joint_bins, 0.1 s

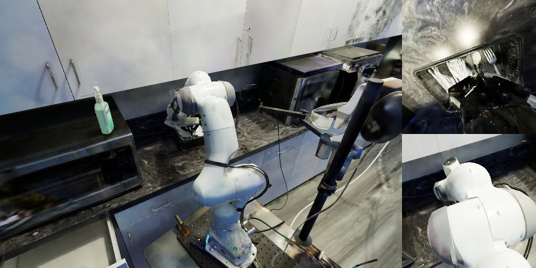R joints -21 34 -5 -100 -13 137 24, 602 -326 260, -3 -20 -98, 66 73 -17, 3. Camera -302 401 1071, 61 -55 -57, -66 -75 1

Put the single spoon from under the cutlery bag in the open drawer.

131 131 126 128 121 130 128 45
